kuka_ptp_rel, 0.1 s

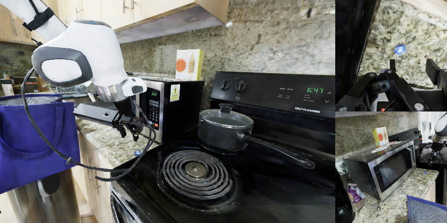R joints -14 1 5 -138 28 155 -54, 555 -68 100, 32 15 -94, -38 92 2, 48. Camera 325 -461 329, 70 65 -29, 69 -72 5

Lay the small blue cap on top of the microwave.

PTP_REL {A1 0.07, A2 0.57, A3 0.07, A4 0.21, A5 0.25, A6 0.40, A7 -0.18}
GRIP(48.4)
